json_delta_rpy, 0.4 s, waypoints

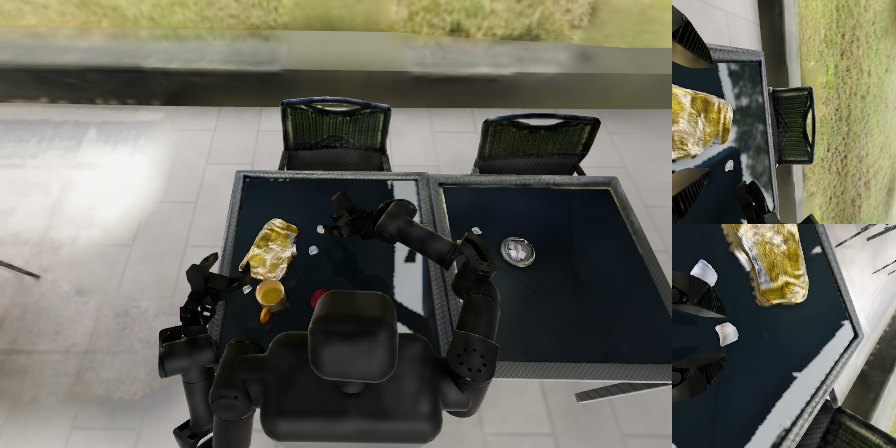R 575 57 83, 42 57 -71, 80 -59 -1, 39. L 370 333 229, 92 -26 -30, -27 -96 2, 94. Camera -115 26 1223, 52 1 -86, 1 -100 0

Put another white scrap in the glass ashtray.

{"right": {"position": {"x": -12.4, "y": 7.5, "z": -15.8}, "rotation": {"roll": 0.0, "pitch": 0.1, "yaw": -11.5}, "grip": 0.55}}
